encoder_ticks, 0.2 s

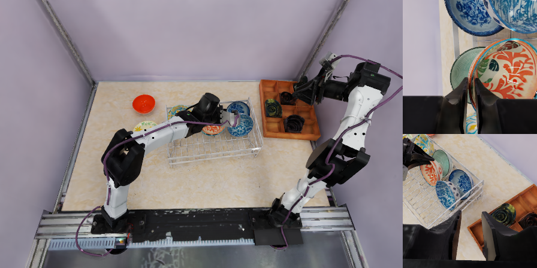R joints -32 104 117 -83 -70 -68, 383 -364 338, 59 74 -32, 78 -63 -2, 30. L joints -47 115 91 -12 -4 57, 417 -78 161, 60 -54 -59, -72 -4 -69, 7. Camera -137 7 924, 51 -3 -86, -3 -100 2
1684,3228,3382,1101,1247,1273,30,1518,3352,3080,1913,2003,2693,7

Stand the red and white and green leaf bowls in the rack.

1684,3228,3382,1101,1247,1273,30,1532,3362,3051,1952,2019,2695,0
